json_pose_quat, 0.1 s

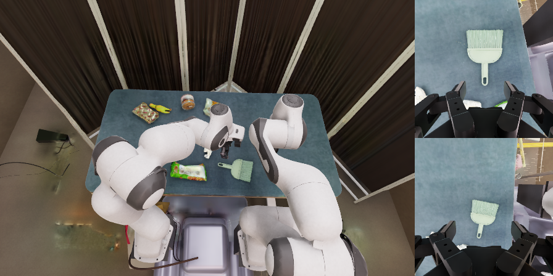R 334 -255 311, 2 -1 -100, -100 -1 -2, 85. L 354 -83 196, -3 -19 -98, -98 17 0, 60. Camera -183 8 1253, 49 1 -87, 6 -100 2
{"right": {"position": [0.334, -0.255, 0.311], "rotation": [0.003, -0.711, 0.703, -0.008], "gripper": 0.085}, "left": {"position": [0.354, -0.083, 0.196], "rotation": [0.072, 0.640, -0.762, 0.063], "gripper": 0.060}}

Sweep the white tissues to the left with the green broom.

{"left": {"position": [0.356, -0.078, 0.230], "rotation": [0.039, 0.642, -0.765, 0.030]}}
